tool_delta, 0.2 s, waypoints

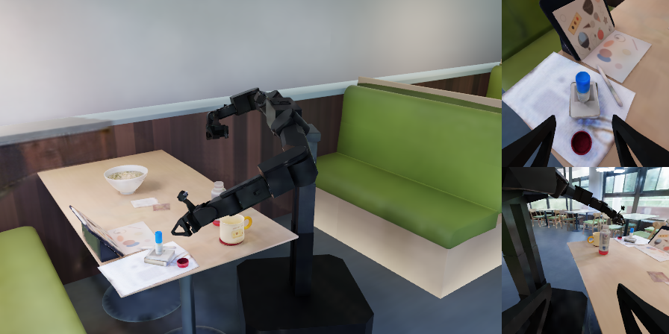R -159 651 2247, 27 2 -96, -96 0 -27, 71. L -249 735 1401, -79 57 25, 31 0 95, 60. Base. Camera 879, 0 34 94, 100 0 0

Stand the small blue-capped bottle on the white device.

R500500500500500500502 L501499497500500500502 B500500500
